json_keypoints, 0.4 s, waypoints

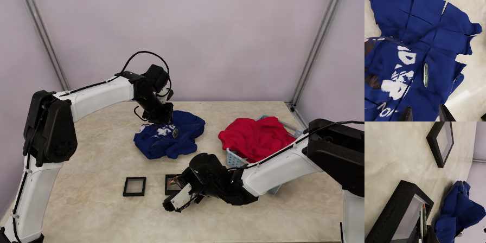R 243 26 42, 52 63 -58, 37 45 81, 7. L 440 69 133, 34 -35 -88, -37 -90 21, 27. Camera -174 15 648, 77 0 -64, 0 -100 0
{"right": {"points": [180.8, -49.8, 112.2, 237.7, 19.5, 31.3, 247.8, 31.8, 53.6]}, "left": {"points": [399.4, 110.9, 238.1, 431.4, 48.2, 138.1, 448.6, 90.5, 128.0]}}

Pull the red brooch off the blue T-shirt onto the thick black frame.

{"right": {"points": [180.8, -49.8, 112.2, 235.0, 16.1, 25.2, 250.6, 35.2, 59.7]}, "left": {"points": [399.6, 110.6, 238.2, 432.1, 48.3, 138.3, 448.9, 89.5, 128.5]}}
